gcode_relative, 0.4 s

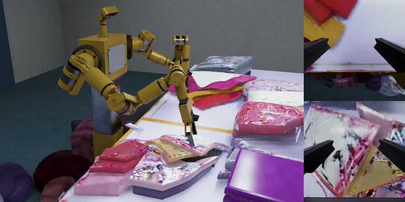R 609 -333 148, 23 15 -96, 11 -99 -13, 91. L 345 490 134, 0 2 -100, -1 -100 -2, 91. Camera 903 -1735 877, -32 88 -34, 94 35 0

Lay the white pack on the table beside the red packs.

T1 G91 G1 X83.5 Y54.4 Z10.0 A-5.6 B-9.8 C7.2 S91.0
